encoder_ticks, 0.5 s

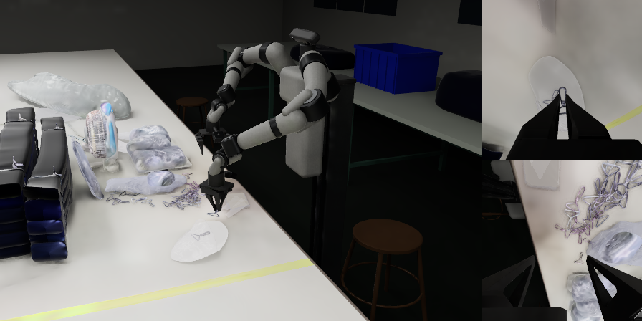R joints -53 74 -74 -141 -6 59 -57, 306 -189 152, 0 -1 -100, 100 -3 0, 89. L joints -56 56 -72 -97 -27 -12 -63, 409 208 87, -2 0 -100, -67 74 2, 10. Camera 857 1705 830, -31 -89 -34, -94 33 0
1445,2884,1207,448,1978,2714,1402,89,1411,2680,1225,945,1743,1915,1328,10

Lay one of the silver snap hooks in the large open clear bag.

1445,2884,1207,448,1978,2714,1402,89,1408,2730,1225,957,1713,1827,1368,0
